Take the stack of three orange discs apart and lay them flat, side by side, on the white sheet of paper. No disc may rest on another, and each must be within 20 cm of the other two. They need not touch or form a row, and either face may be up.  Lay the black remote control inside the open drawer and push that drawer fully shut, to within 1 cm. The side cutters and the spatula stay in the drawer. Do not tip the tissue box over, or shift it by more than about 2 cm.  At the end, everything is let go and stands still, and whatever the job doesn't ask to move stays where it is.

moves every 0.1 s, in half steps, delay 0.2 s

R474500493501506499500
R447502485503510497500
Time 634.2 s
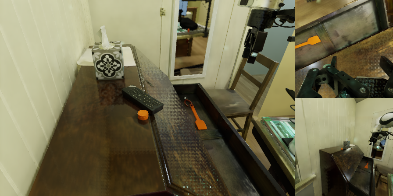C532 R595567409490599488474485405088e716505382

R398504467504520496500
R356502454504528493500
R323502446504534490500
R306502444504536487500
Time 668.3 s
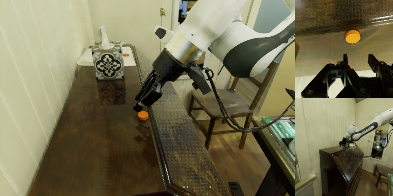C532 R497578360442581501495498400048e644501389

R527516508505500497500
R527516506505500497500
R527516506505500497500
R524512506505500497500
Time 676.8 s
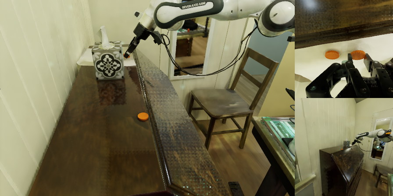C532 R477586483442582500496498400031e622534430

R489516509505502497517
R492512506503502500509
R514480496
R536450487
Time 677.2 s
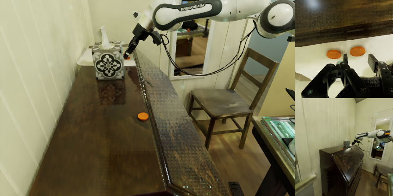C532 R476588484443582503497501400048e621534430

R558446444
R579456399
R600476353
R616494325497502495500
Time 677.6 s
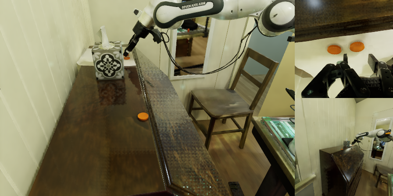C532 R478581479441581503496501400048e625527426

R623506312498504493500
R626514309501506493500
R616520311503506494500
R605522314503506494500
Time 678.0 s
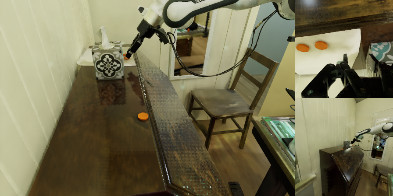C532 R485578452441581501498499400048e634513416

R591524318503508494500
R577522322504508496500
R567520324503508497500
R560520328505506497500
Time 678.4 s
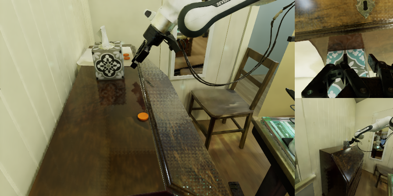C532 R491579422442582500498498400048e641504403

R556520333505506497500
R553520336504506498500
R549518337504506498500
R546518340503506500500
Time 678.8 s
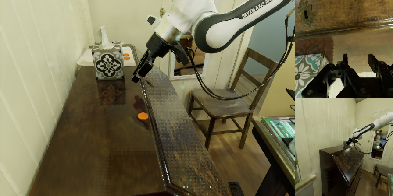C532 R494579396443582501497499400048e644501395

R544518349503506500500
R542518360
R540518399
R536518433503504497500
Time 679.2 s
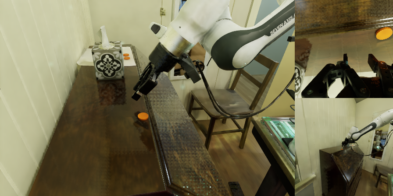C532 R496579367442582501497499400048e644501389

R531518474504504496500
R527516500504504496500
R525514511504504496500
R523514513
